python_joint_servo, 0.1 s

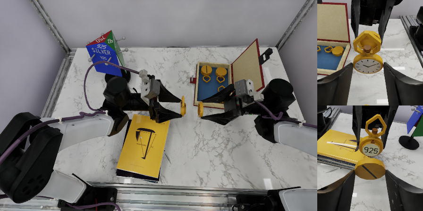R joints 10 87 33 52 -81 -12, 271 -86 192, -2 100 0, 99 2 17, 51. L joints -27 94 40 54 63 1, 272 -4 196, 1 -100 1, -100 -1 -1, 51. Camera -3 24 704, 48 7 -87, 5 -100 -5
right.servo_j([0.167, 1.516, 0.576, 0.909, -1.408, -0.204])
right.gripper.move(0.051)
left.servo_j([-0.480, 1.633, 0.693, 0.942, 1.093, 0.011])
left.gripper.move(0.051)

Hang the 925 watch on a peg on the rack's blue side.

right.servo_j([0.234, 1.536, 0.616, 0.935, -1.316, -0.177])
right.gripper.move(0.038)
left.gripper.move(0.038)
